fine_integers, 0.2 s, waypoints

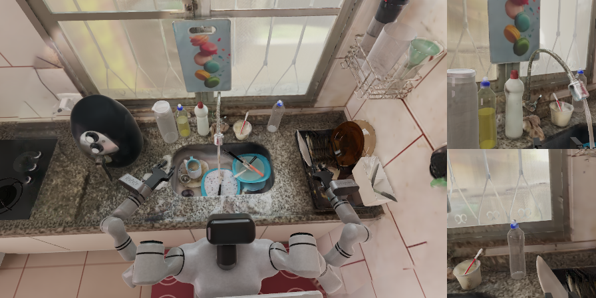R 361 -417 214, 95 10 -30, 8 -99 -7, 24. L 395 236 211, 82 -53 -20, -54 -84 2, 41. Camera -108 20 1150, 53 -3 -85, -5 -100 0
36057,-41658,21413,-24578,-422,-17889,2413,39467,23575,21053,20957,-6008,17062,4121

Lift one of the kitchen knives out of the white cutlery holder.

33923,-44564,21413,-24914,406,-17870,2440,38332,20623,21553,19977,-6933,16643,4018
